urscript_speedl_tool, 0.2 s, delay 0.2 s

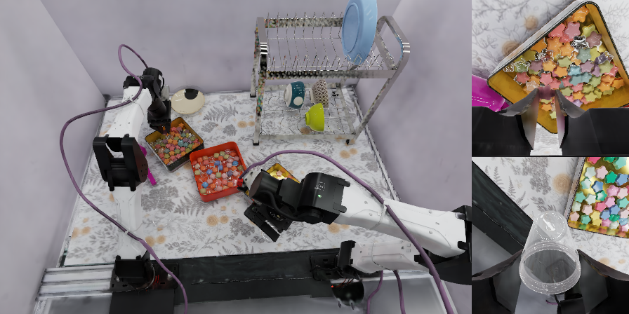R 93 657 195, -29 93 22, 62 1 79, 62. L -273 742 570, -1 96 27, 100 0 6, 20. Camera 831, -1 86 52, 100 1 0

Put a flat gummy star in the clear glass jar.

speedl(in_tool([0.090, -0.060, 0.050, -0.02, 0.01, -0.03]), a=5) # right
rq_move(111) # right
speedl(in_tool([0.001, 0.000, 0.003, 0.00, 0.00, 0.00]), a=5) # left
rq_move(234) # left
